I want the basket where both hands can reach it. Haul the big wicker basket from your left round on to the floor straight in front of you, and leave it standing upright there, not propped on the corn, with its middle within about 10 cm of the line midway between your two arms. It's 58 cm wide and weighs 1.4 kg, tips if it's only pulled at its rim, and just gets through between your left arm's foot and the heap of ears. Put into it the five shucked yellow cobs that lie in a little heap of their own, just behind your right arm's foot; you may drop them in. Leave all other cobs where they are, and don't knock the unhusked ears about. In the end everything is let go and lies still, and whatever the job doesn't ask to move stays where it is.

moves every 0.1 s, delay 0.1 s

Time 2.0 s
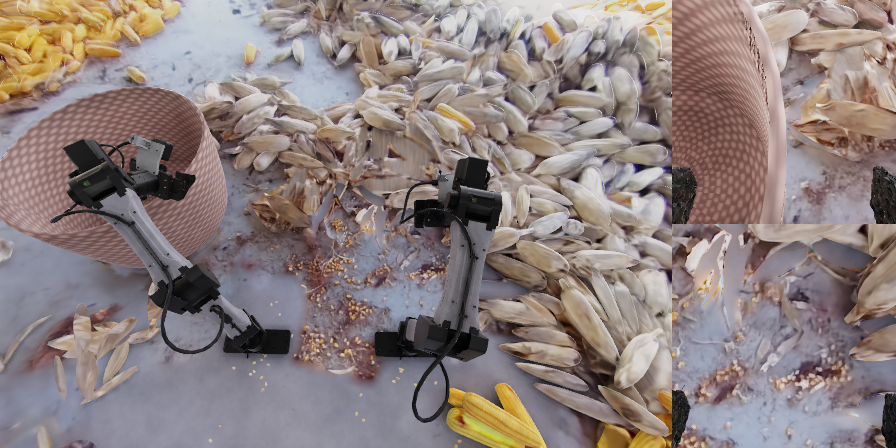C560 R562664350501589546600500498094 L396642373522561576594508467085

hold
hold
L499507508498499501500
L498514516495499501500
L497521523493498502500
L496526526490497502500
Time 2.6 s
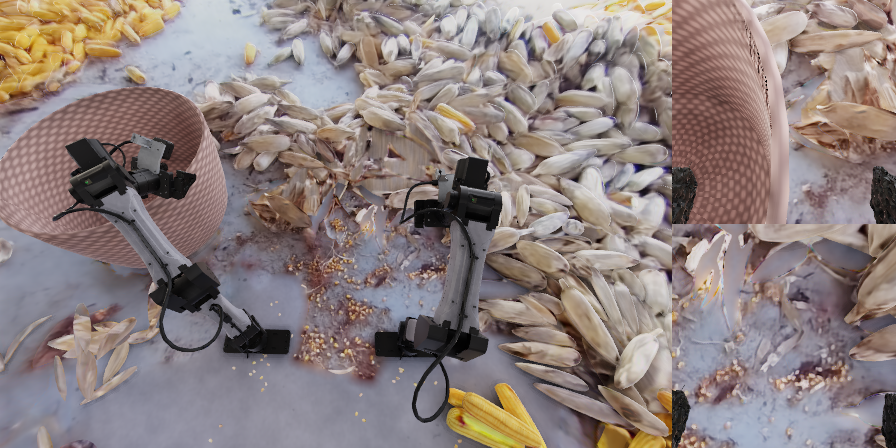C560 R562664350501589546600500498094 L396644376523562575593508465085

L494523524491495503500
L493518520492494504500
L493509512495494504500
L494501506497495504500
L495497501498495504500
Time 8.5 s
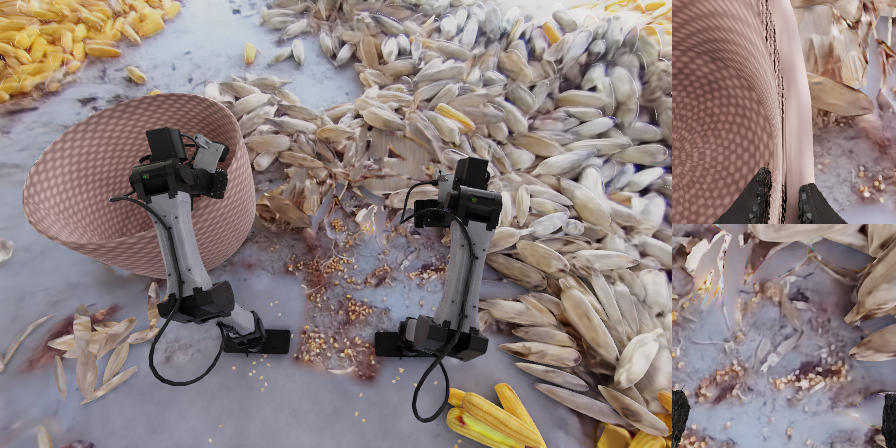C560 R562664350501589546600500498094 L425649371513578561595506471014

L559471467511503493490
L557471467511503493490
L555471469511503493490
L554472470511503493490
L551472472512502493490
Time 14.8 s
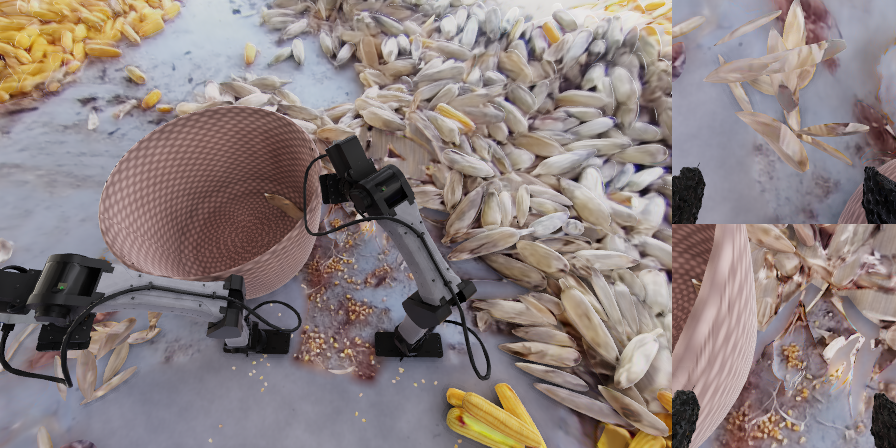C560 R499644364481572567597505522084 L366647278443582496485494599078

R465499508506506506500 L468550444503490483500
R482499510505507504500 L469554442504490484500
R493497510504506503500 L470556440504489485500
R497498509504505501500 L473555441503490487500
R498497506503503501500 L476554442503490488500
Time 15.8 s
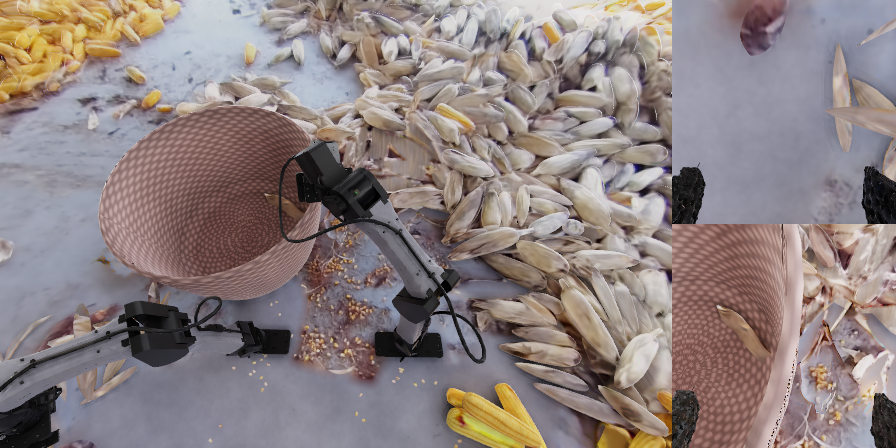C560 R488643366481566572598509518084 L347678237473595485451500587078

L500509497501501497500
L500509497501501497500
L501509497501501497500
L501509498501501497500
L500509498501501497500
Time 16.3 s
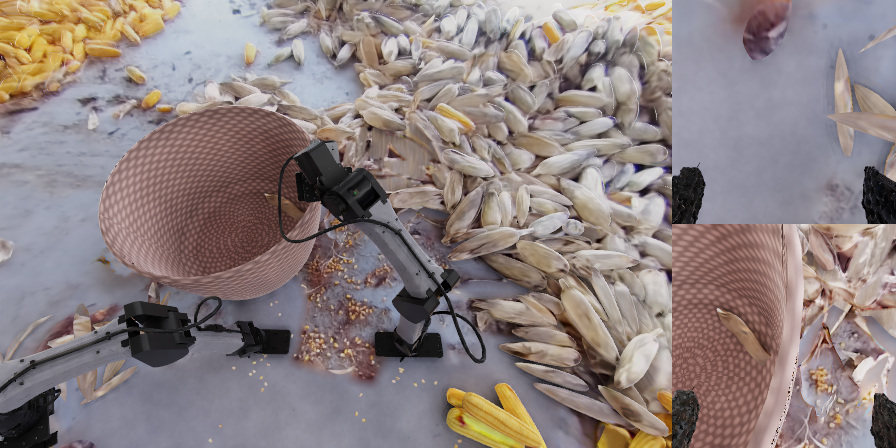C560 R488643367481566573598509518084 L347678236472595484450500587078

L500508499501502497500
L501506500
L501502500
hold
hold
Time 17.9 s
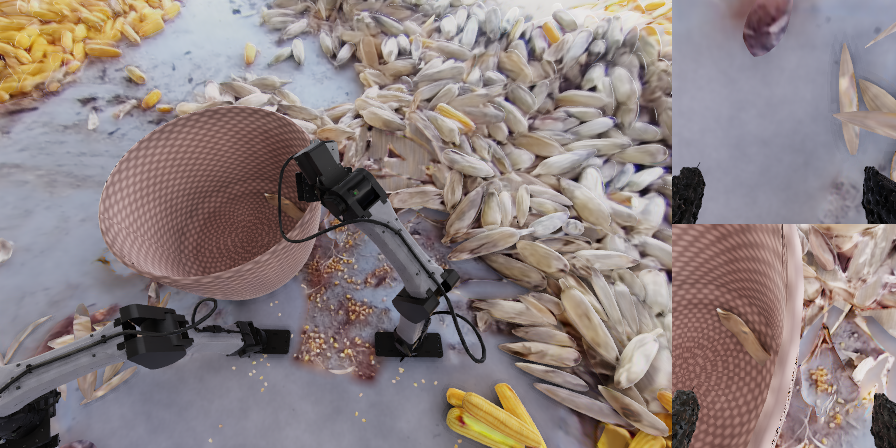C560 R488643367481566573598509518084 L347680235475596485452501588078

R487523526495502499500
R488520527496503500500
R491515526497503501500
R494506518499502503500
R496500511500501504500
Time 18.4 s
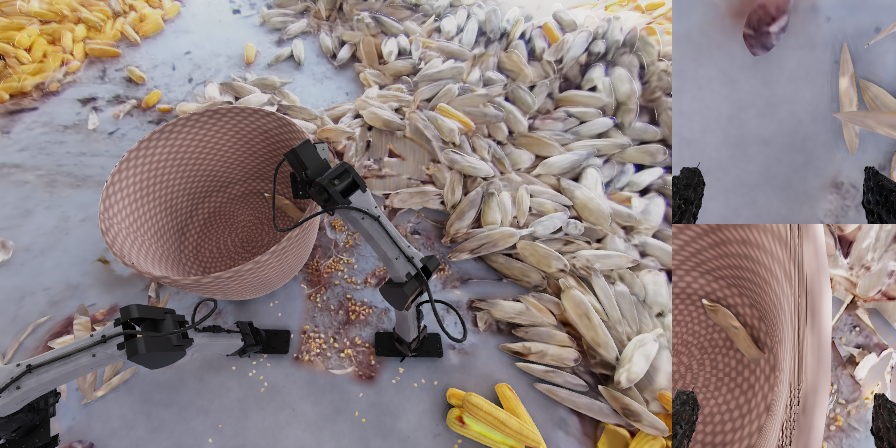C560 R483653374486571569599505515084 L347680235475596485452501588078

R498497507500501504500
R499497506500501503500
R499497506500501503500
R500498506
R500501505
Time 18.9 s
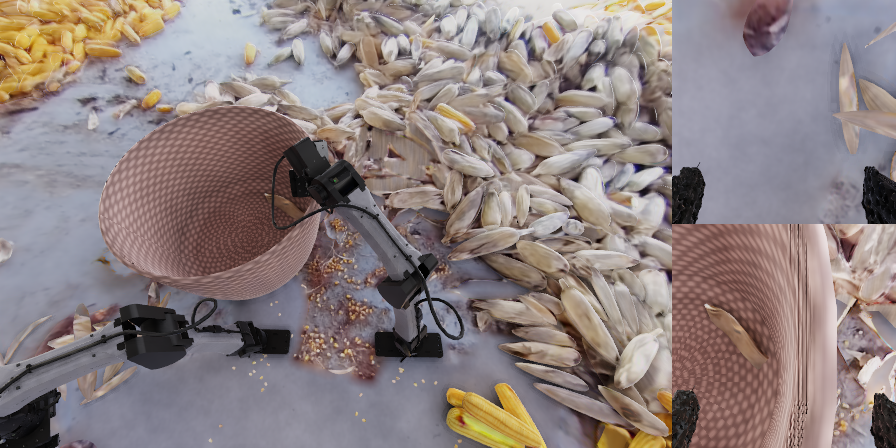C560 R483652375485571569599507515084 L347680235475596485452501588078

R499502504
R498501502
hold
hold
hold
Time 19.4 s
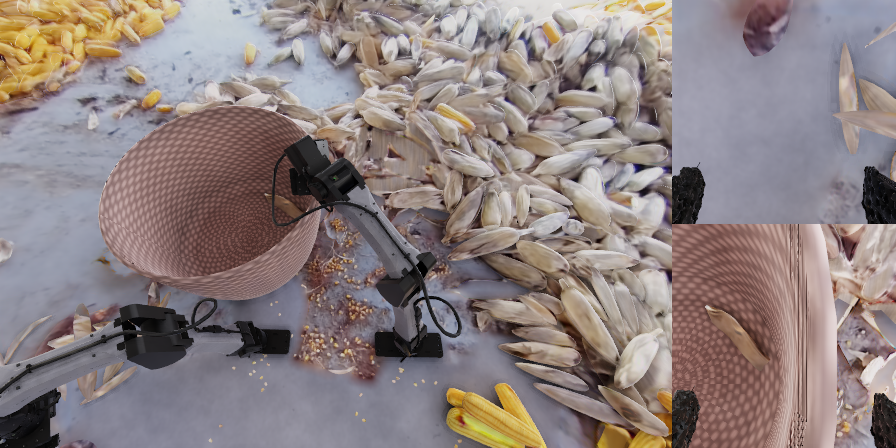C560 R483653377485571568599508514084 L347680235475596485452501588078

hold
R501499500500500500460
R501499500500500500460
R501499500500500500460
R501500500500500500460
R500501500500500500464
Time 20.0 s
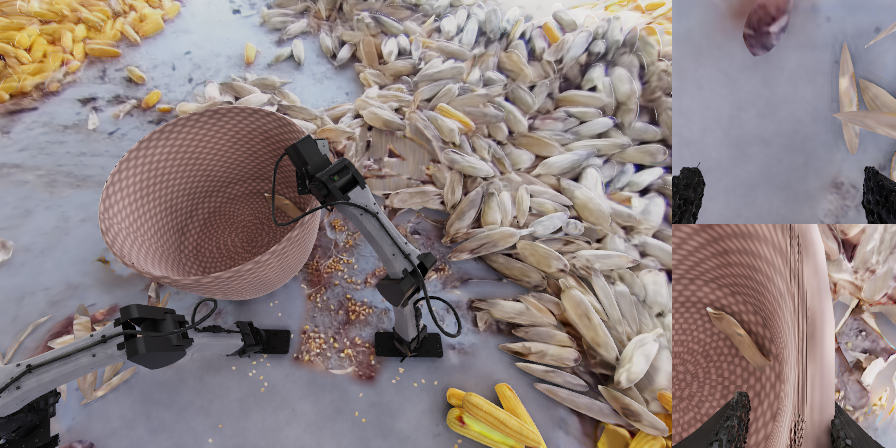C560 R483653377485571569599508513028 L347680235475596485452501588078

R498499499501498499479
R497498496501496498480
R497499497501496498480
R497499497501496498480
R498499497501496498490
R498499497501497498490
R498499497501497498490
R499499497500497498490
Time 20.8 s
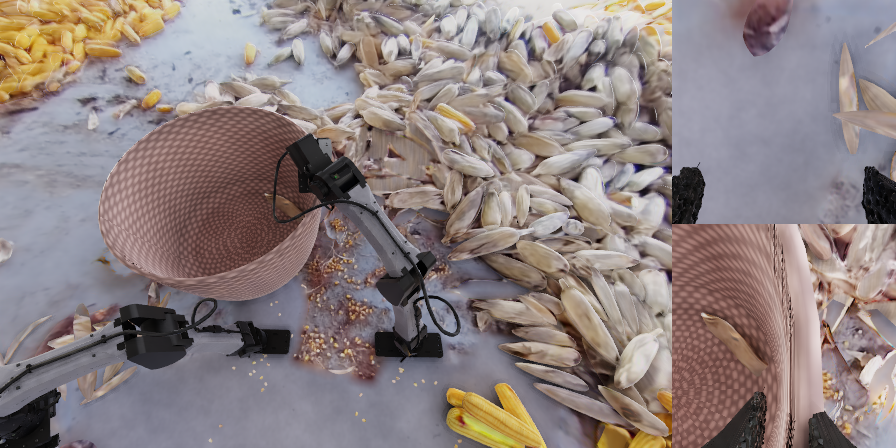C560 R484653378486571569599510510020 L347680235475596485452501588078

R500499497500497498490
R500500496500497498490
R500500496500497498490
R501500495499498498490
R502500494499498498490
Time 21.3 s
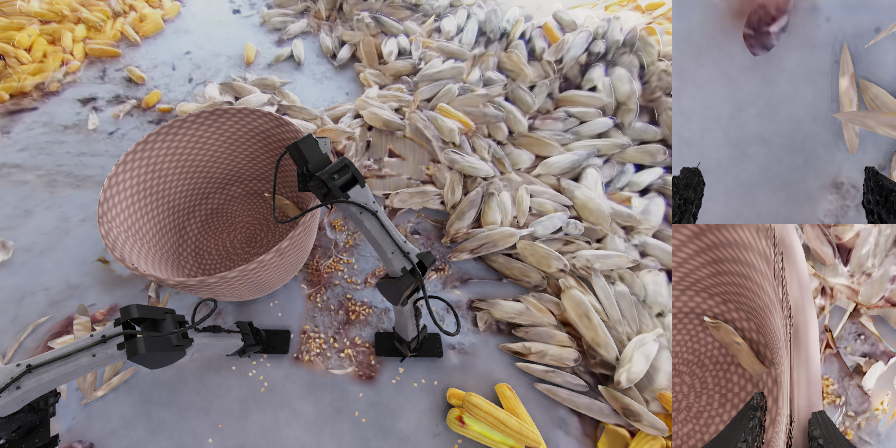C560 R483653379485570570599510511020 L347680235475596485452501588078

R503501494498498498490
R503501494498498498490
R501488493500500498490
R500476493501502497490
R506466489504506499490
R514460483507509503490
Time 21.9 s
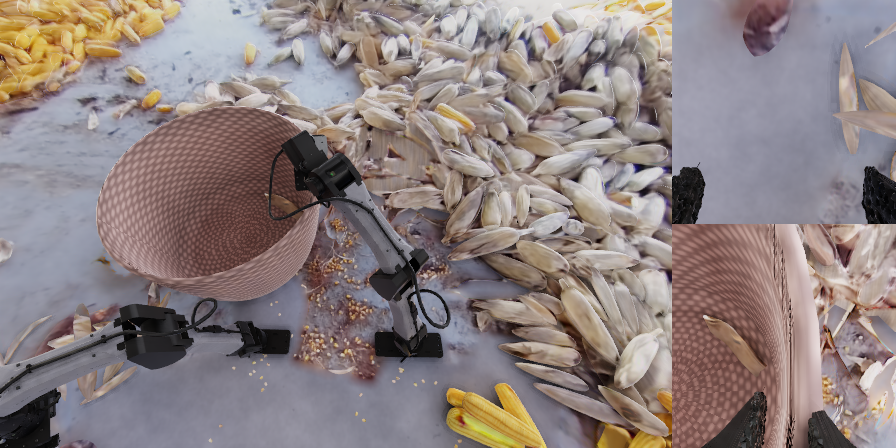C560 R481651379487570570599507512020 L347680235475596485452501588078

R530466477505512503490
R540467478504514503490
R546473481502514502490
R549475482502514502490
R554475481502515503490
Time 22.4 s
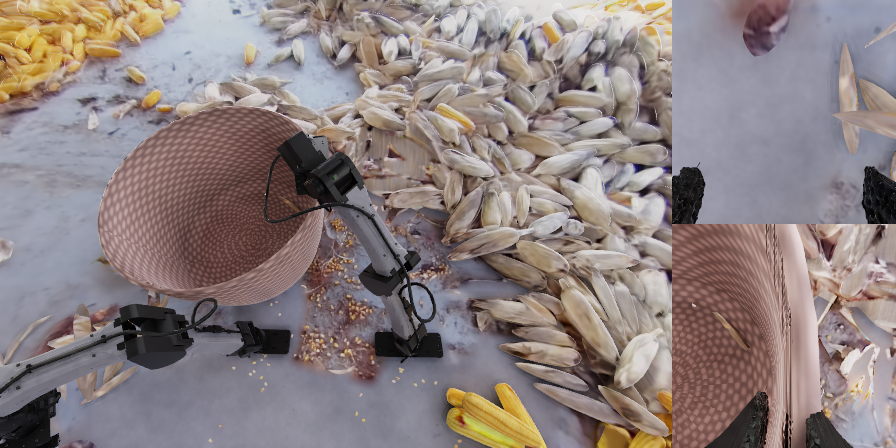C560 R486647372493572569600500510018 L347680235475596485452501588078

R560473478503515504490
R564469476505515505490
R564466477507515506490
R561465479509515507490
R557468482510514507490
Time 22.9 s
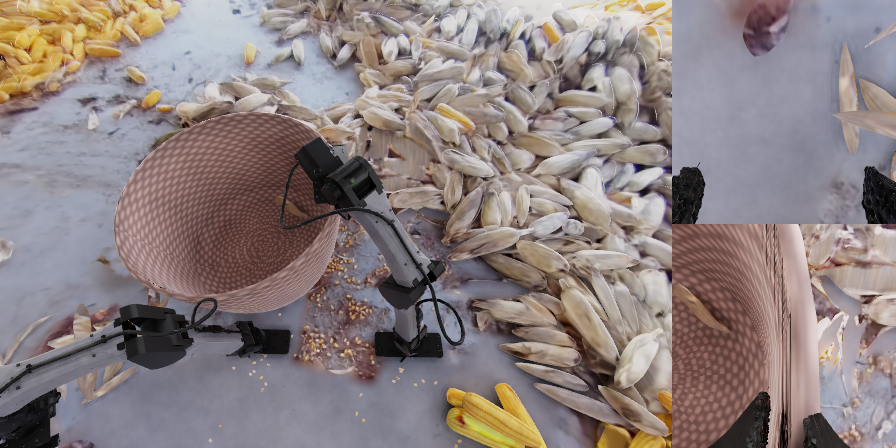C560 R499648364500577563600497504016 L347680235475596485452501588078

R555471484510514507490
R555472487511515508490
R554473488511515508490
R554473488511516508490
R554473488512517507490
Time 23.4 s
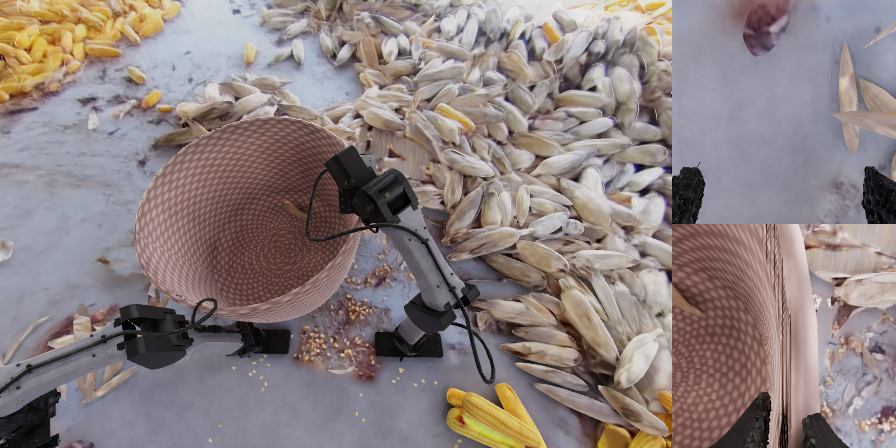C560 R514647355502578563600496502015 L347680235475596485452501588078

R554474489512517507490
R555475489512518507490
R555474489512518506490
R554474489512518506490
R554476489512519505490
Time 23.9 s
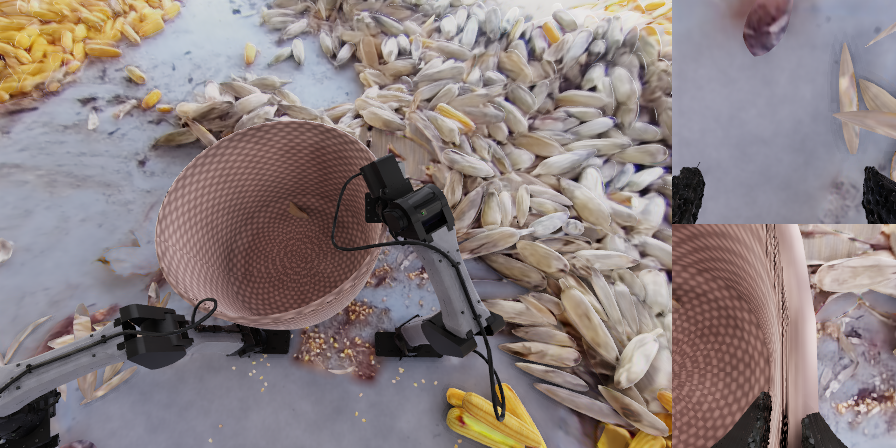C560 R528646348503578562600498498015 L347680235475596485452501588078

R554479489512519506490
R554482489512519506490
R552486490513519506490
R549487493513518505490
R544488497514517505490
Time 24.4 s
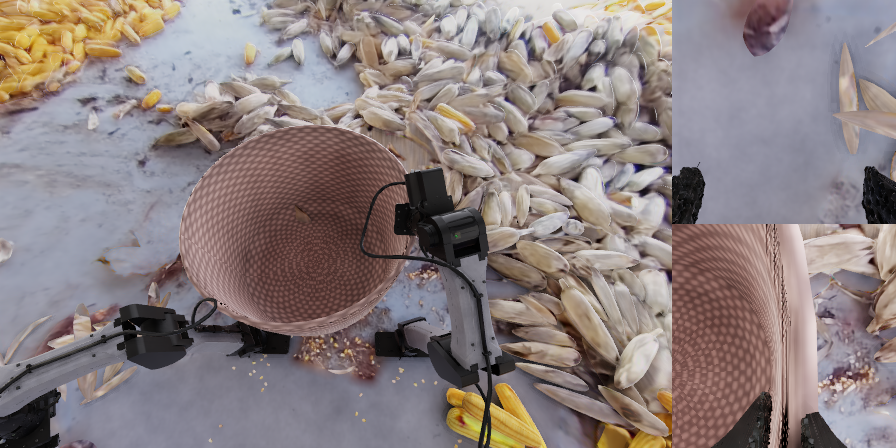C560 R544648340505579561600500491015 L347680235475596485452501588078

R541487502515516504490
R530485508515514504490
R523484511515514503490
R517486514514514503490
R515491516514514504490
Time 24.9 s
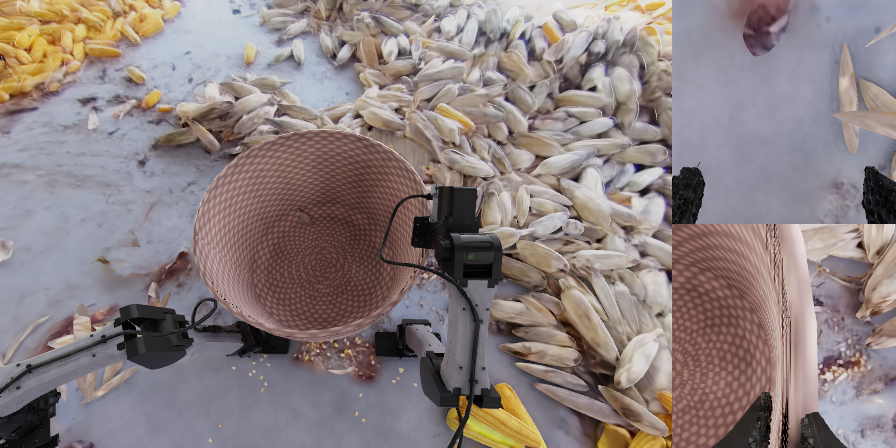C560 R551652335504579561599504489014 L347680235475596485452501588078

R515490518513515504490
R513487522513514504490
R512483525513514505490
R511483526512513505490
R511483525512513505490
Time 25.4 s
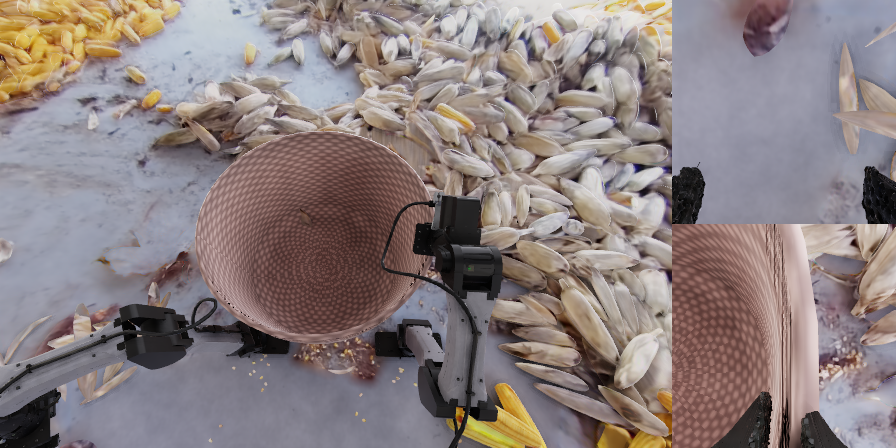C560 R553653332506578562599503487015 L347680235475596485452501588078

R510483525512513505490
R510483525512513505490
R510483525512513505490
R514482522512513505490
R517481519512513505490
R518481518512513505490
R519480516512513504490
R518480515511513503540
R517481515511513502540
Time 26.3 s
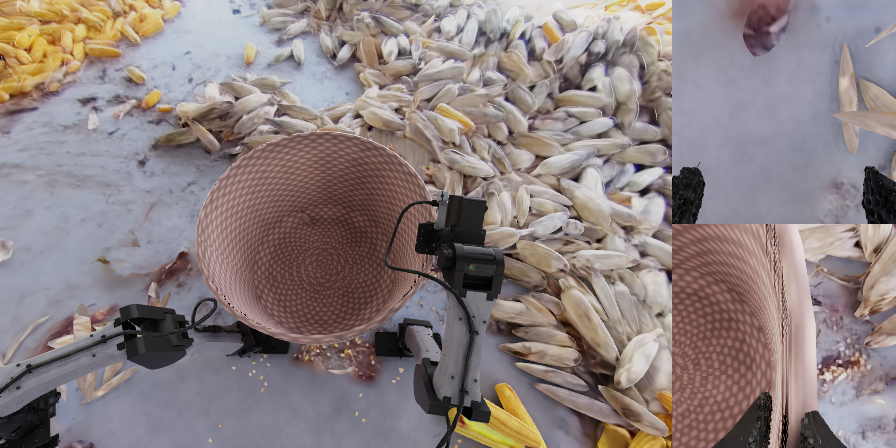C560 R554653333504577564599506488019 L347680235475596485452501588078

R515483513510513503540
R511489507505512504526
R511493504503513505519
R510495503502513505507
R510495502502512506500
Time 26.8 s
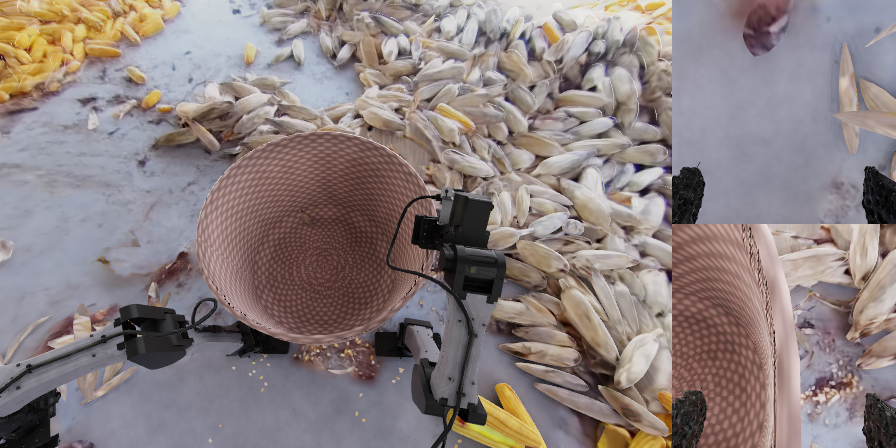C560 R556649336507571570599504487077 L347680235475596485452501588078

R507496502502511506500
R504497501501508505500
R495483497504503505500
R489469493506500504500
R506468494502507502500
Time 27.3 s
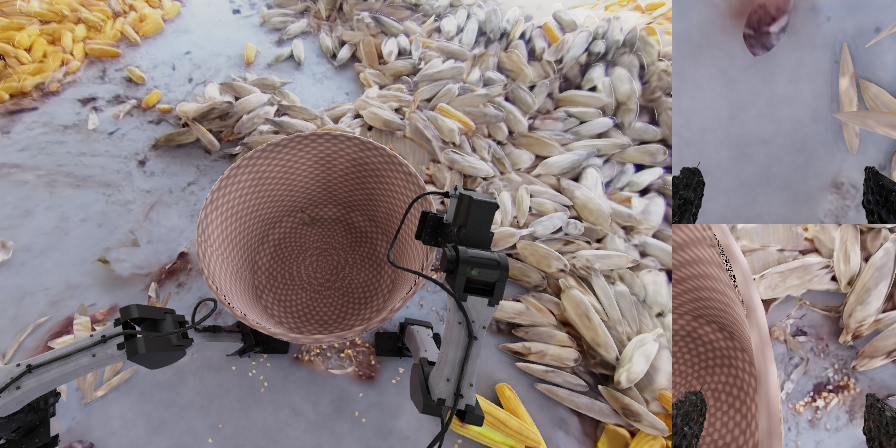C560 R558644336511567573597507479077 L347680235475596485452501588078

R524480496495516502500
R547507498485527503500
R561529499478533504500
R569543493475534506500
R571543487476534507500
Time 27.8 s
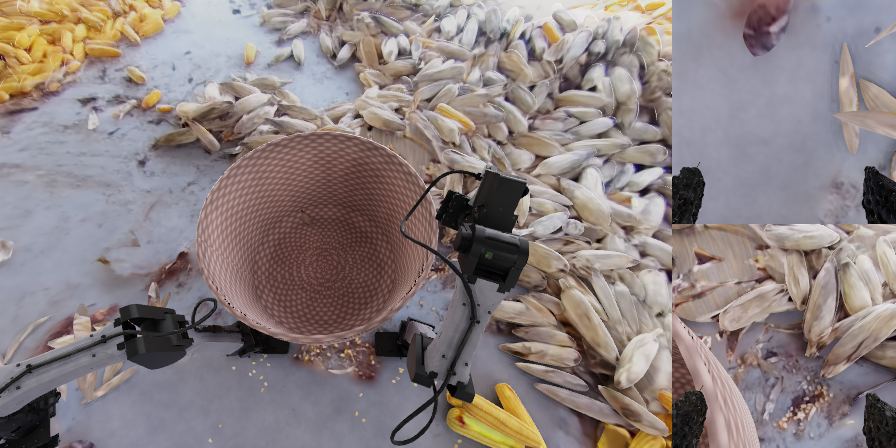C560 R573636337531569566588507452077 L347680235475596485452501588078

R572543479478534509500
R569541472480532510500
R565541461483531512500
R561542455484530514500
R549542442487529515500
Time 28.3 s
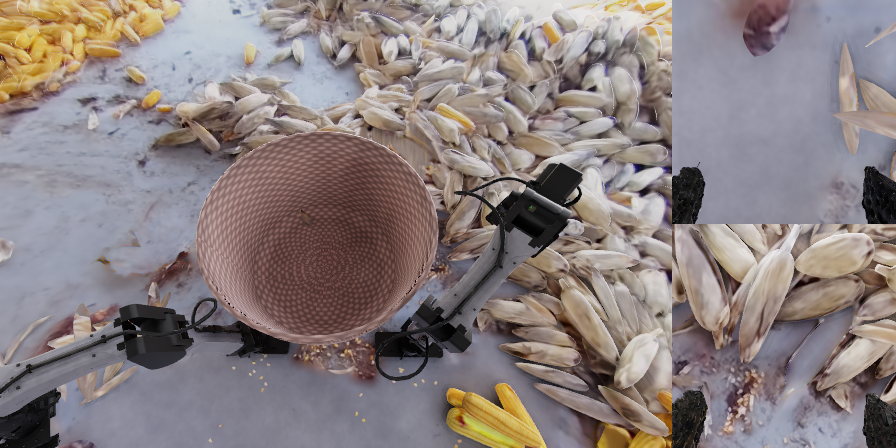C560 R606651329545584529555499416077 L347680235475596485452501588078

R538542434489527517500
R523541424492526518500
R513541421494524519500
R501541422496521520500
R493538423499519519500
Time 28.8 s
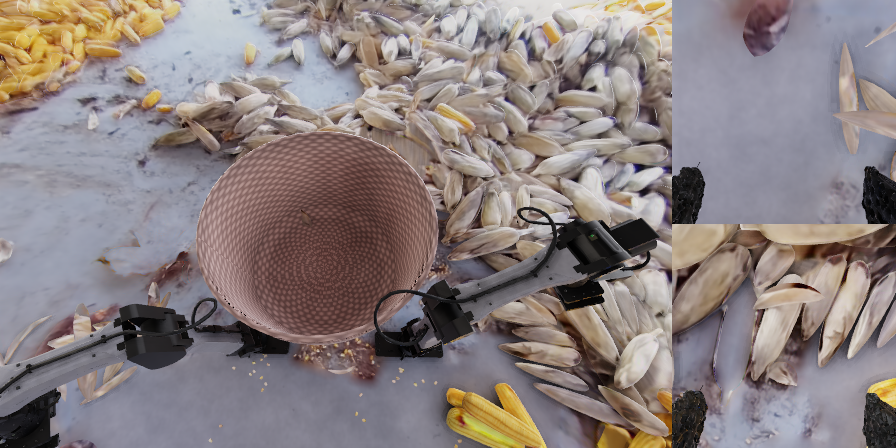C560 R624662297541591501511496401077 L347680235475596485452501588078

R485536425501518518500
R480534426503518518500
R476531429504517517500
R474530430505516516500
R471534432507516517500
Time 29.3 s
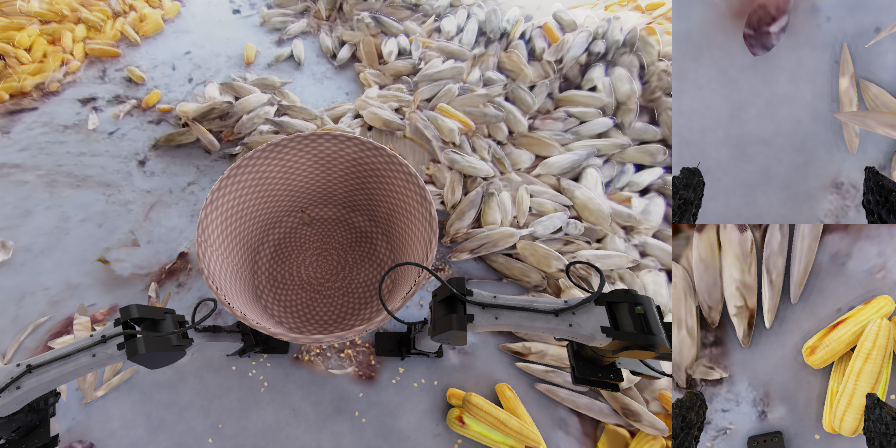C560 R620670259528595487474494404077 L347680235475596485452501588078

R470535433509516516500
R469533438511514515500
R469530441511513512500
R474524453510510509500
R478517464509507506500
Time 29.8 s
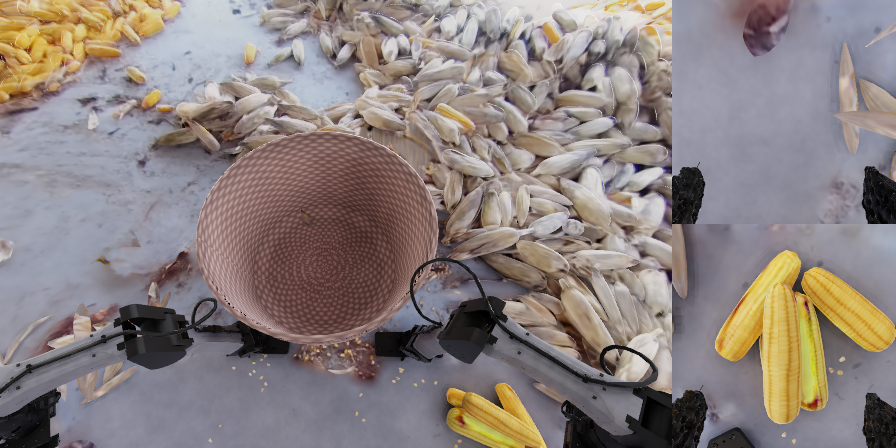C560 R608680226510598485446493416077 L347680235475596485452501588078

R487511485508502504500
R494508500508498503500
R497507510508496502500
R498506512508496502500
R498507513508496502500
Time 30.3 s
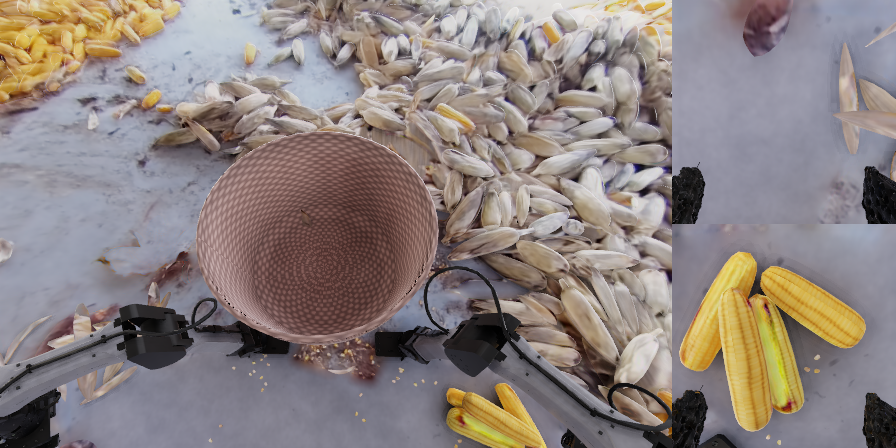C560 R604681217507599486440493420077 L347680235475596485452501588078

R498507513508497502500
R498507512507497503500
R497506510506498503500
R496504508504499503500
R496502505
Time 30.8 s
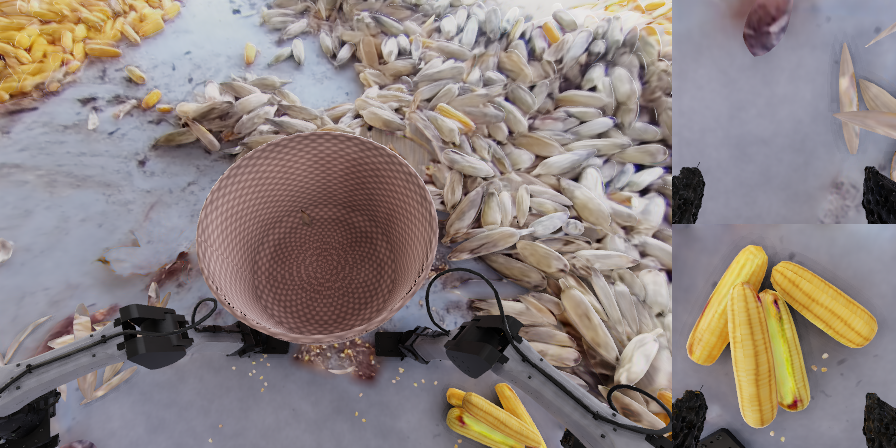C560 R604683219507599491443496418077 L347680235475596485452501588078

R497501503
R498500502
R499500501
hold
hold
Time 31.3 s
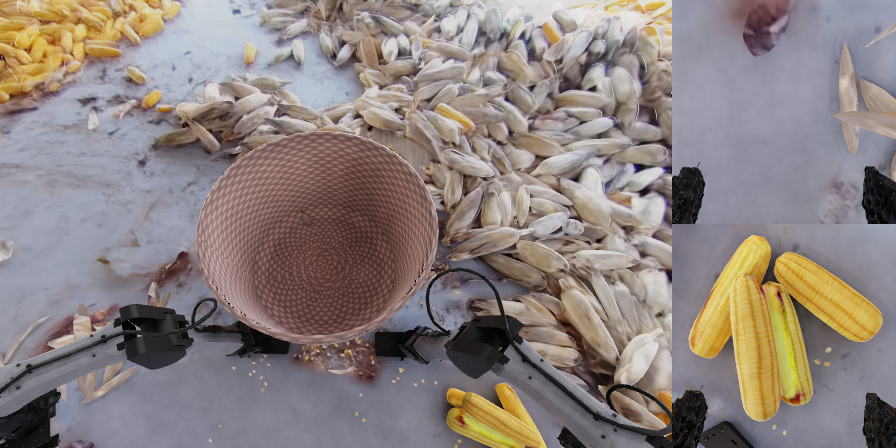C560 R604683220506600492443497418077 L347680235475596485452501588078

R499512504501499501500
R499525508502498502500
R498540514503496503500
R501543517501495501500
R502541517499494498500
R501540516498494497500
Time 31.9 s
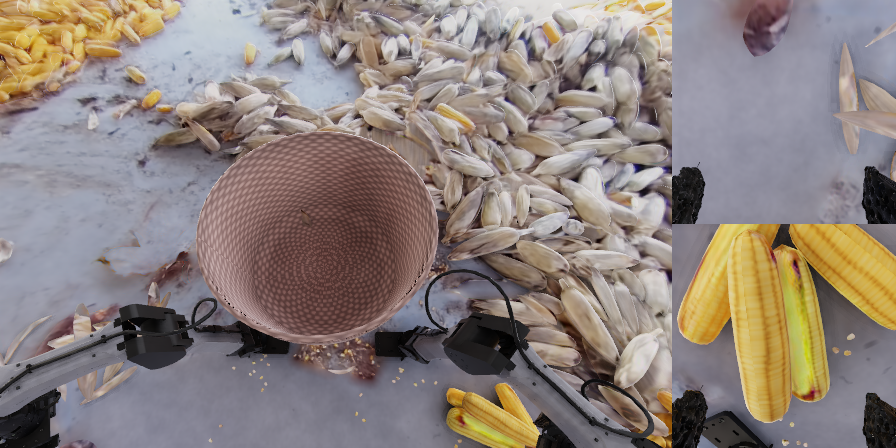C560 R600698226496600503445500416077 L347680235475596485452501588078

R502538511496495495500
R504537506496496495500
R508534500495497494500
R510532496495498493500
R511526494494498493500
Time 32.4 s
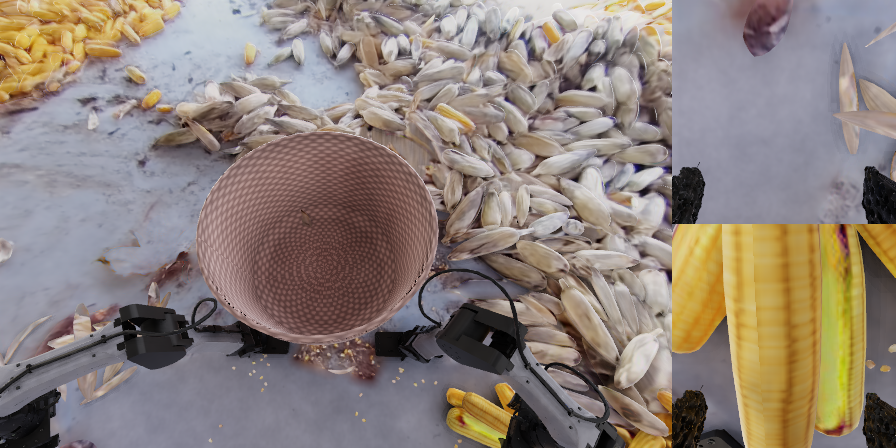C560 R597715233493600505449501414077 L347680235475596485452501588078

R511521494495498494500
R511517494495499494500
R509517496496499495500
R507513498497499497500
R507508498498499497500
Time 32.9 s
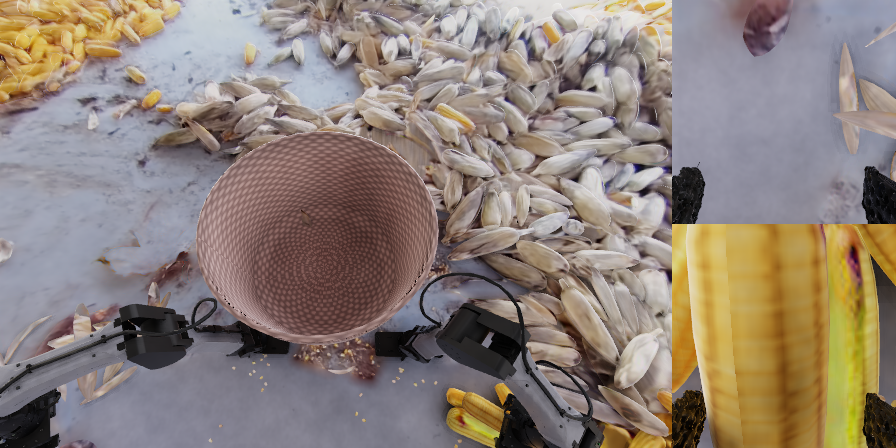C560 R598723232497600502449500414077 L347680235475596485452501588078

R506504498498499497500
R504504499
R504504500
R503504501
R502503501
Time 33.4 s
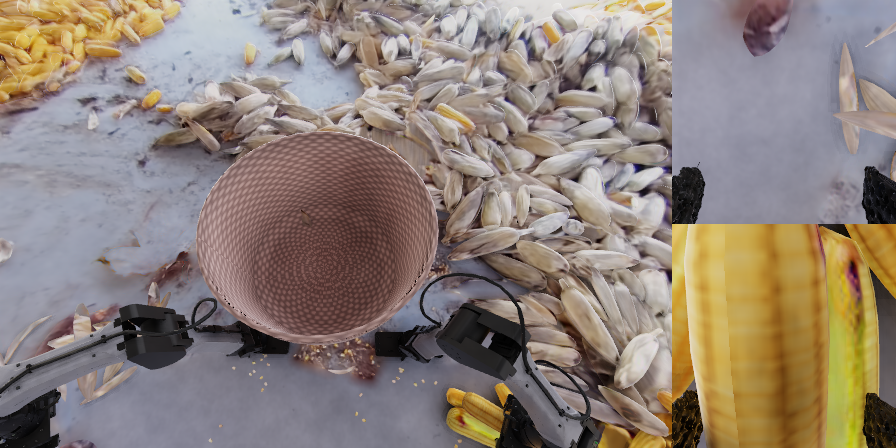C560 R599724231498600500449500414077 L347680235475596485452501588078

R502502501
hold
hold
hold
hold
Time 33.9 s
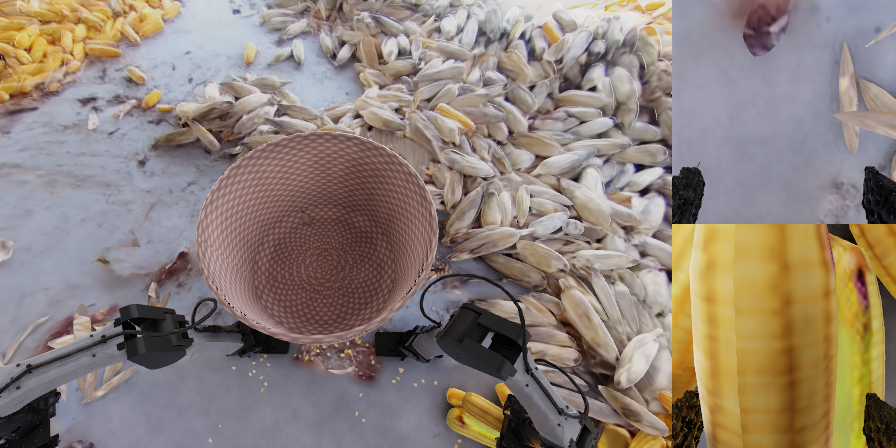C560 R600725231499600500450500413077 L347680235475596485452501588078

hold
R499499500500500501460
R500499500500500500460
R499499499500500501460
R498499498499500501460
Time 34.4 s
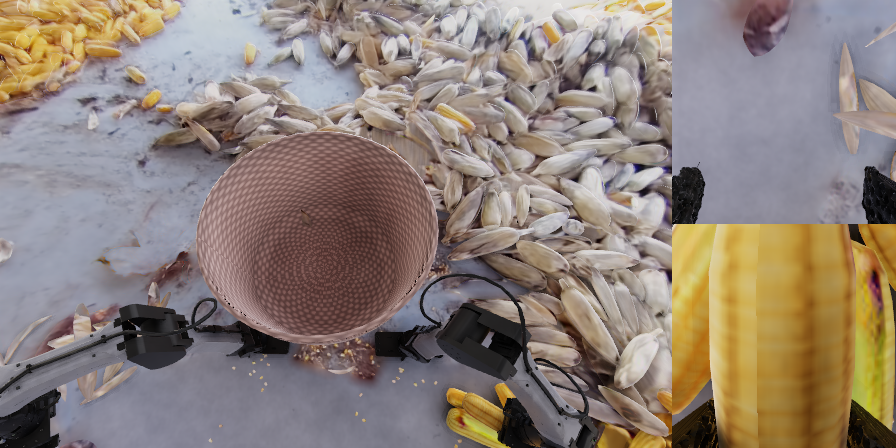C560 R601725232500600501450501413052 L347680235475596485452501588078

R498499498499500501460
R498499498499500501460
R498499498
R498499498
R498499498
R498499498
R498499498
R499499498
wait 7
R499484499
R499469499
R501446502
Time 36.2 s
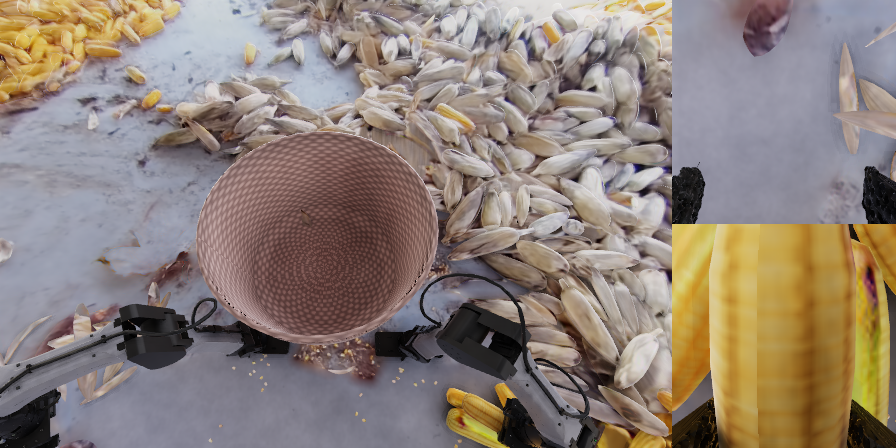C560 R600723231498600500451499413052 L347680235475596485452501588078

R503429506502500498490
R507424526505500495490
R510426547509499493490
R514438571514498491490
R519447583518499489490
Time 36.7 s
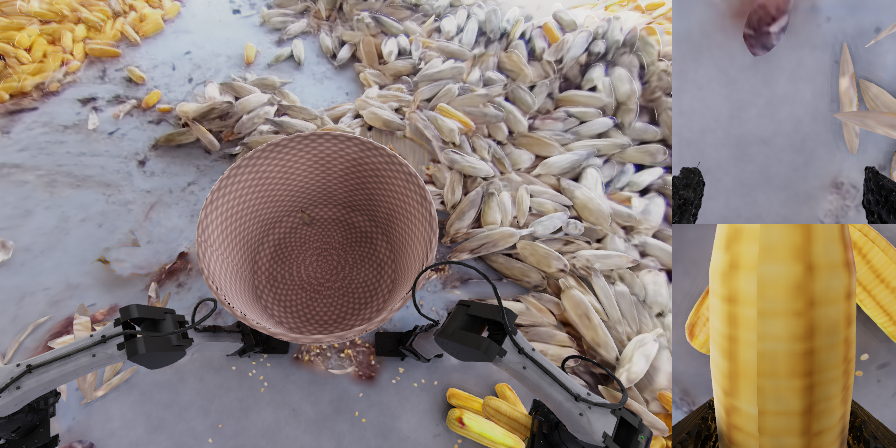C560 R605699233501600496454497411052 L347680235475596485452501588078

R521456589521501487490
R523459591522502486490
R523459592523503485490
R523458592525503485490
R518456592526503487490
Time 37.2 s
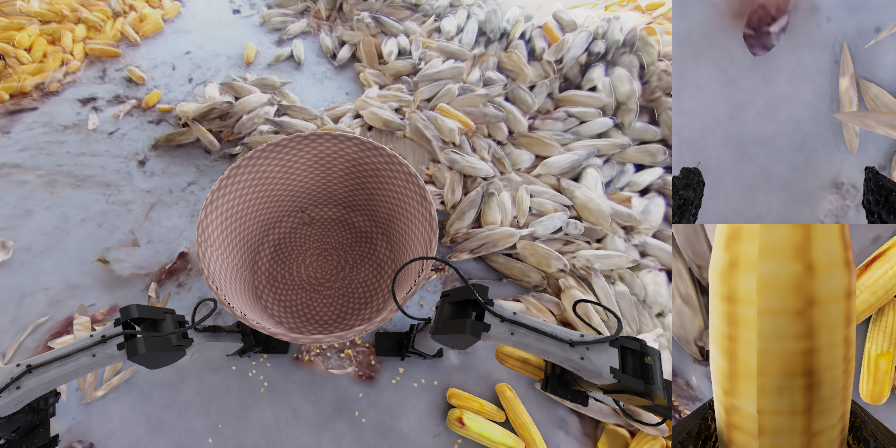C560 R614684263512599512463516408052 L347680235475596485452501588078

R515454592527502489490
R507451592528501491490
R501449592529501492490
R492447590530500495490
R485444588530498496490
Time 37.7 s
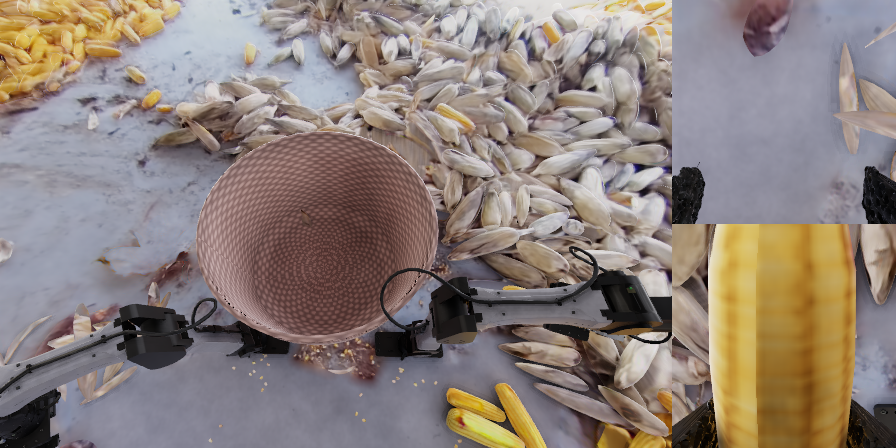C560 R620671295521592532471537412052 L347680235475596485452501588078

R476440584530497498490
R470438582530495499490
R461438578529494502490
R455439574529492503490
R447441568527490505490
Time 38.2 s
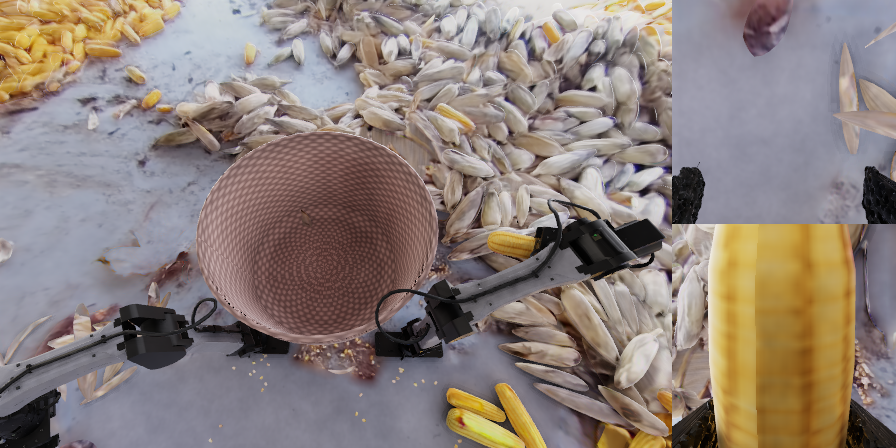C560 R611653324521582553481557420052 L347680235475596485452501588078

R441443563526488506490
R432445553523486506490
R425449545521484506490
R418456534518482505490
R414461525516480504490
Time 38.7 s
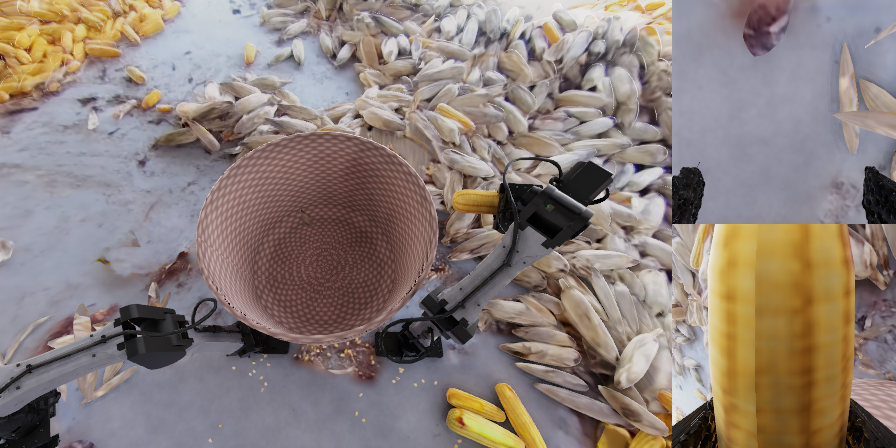C560 R588639345507572569494569428052 L347680235475596485452501588078

R412466515514478503490
R413470509513477502490
R414478506511475502490
R415484505509474502490
R422491505507476503490
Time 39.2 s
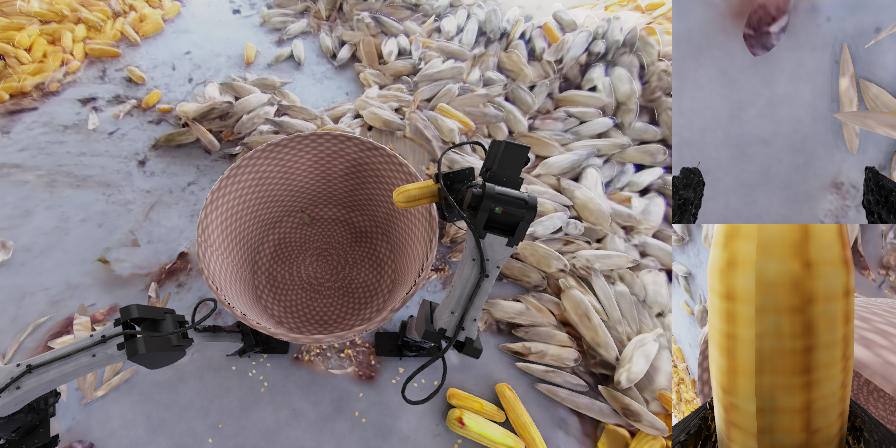C560 R551634350481570569520571433052 L347680235475596485452501588078

R429494508506478503490
R443493511507483503490
R451489513508486504490
R468487516509493506490
R481486519509497507490
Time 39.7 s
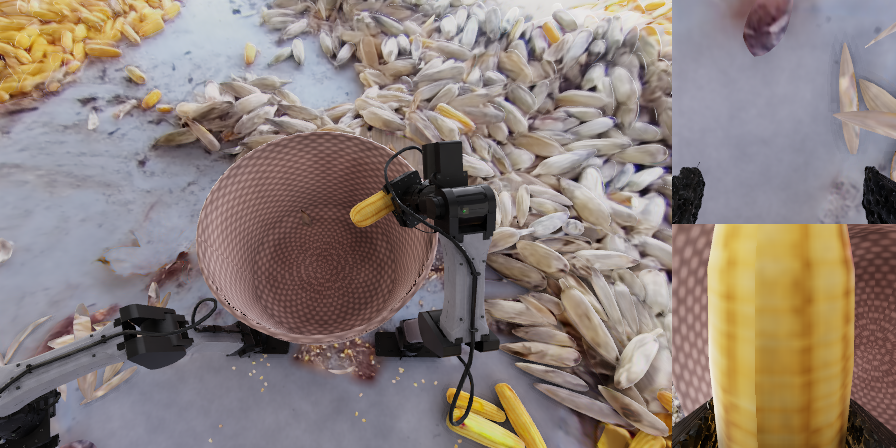C560 R527637347464574557542567439052 L347680235475596485452501588078

R488485519509500507490
R489483518509499508490
R488484517509499508490
R488483517509498508490
R489484516509499507490
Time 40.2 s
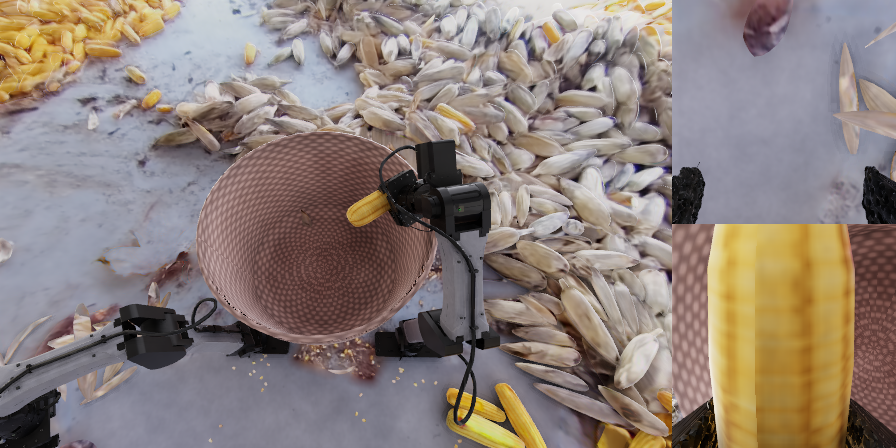C560 R526638348465574557541567439052 L347680235475596485452501588078

R489485513508498506490
R491487510507498505490
R493489507506498504490
R496493505504498502490
R498495502
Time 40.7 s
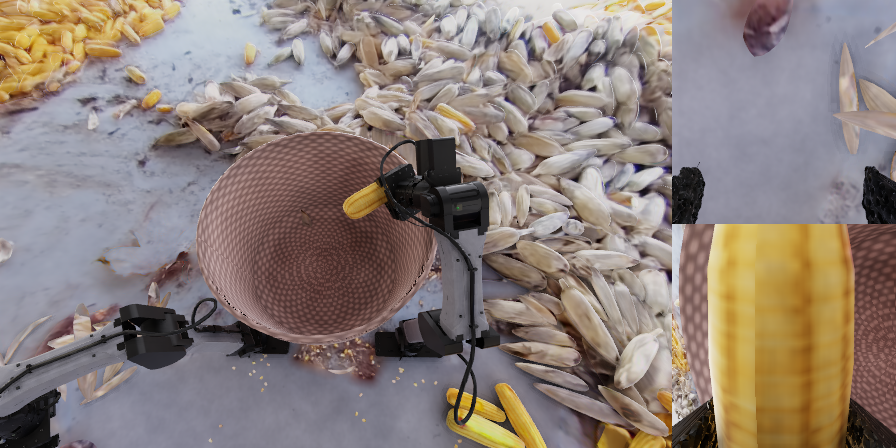C560 R523635352461569561538573443052 L347680235475596485452501588078

R499497500
hold
hold
R501499500501500500526
R501499500501500500526
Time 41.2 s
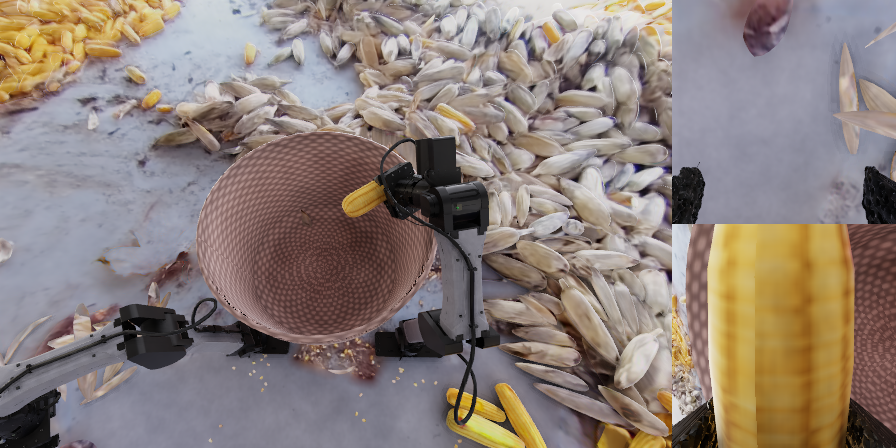C560 R523634352460567562538574444053 L347680235475596485452501588078

R501499500500500500522
R502501498
R503504496
R503504496498501498500
R516500496498507499500
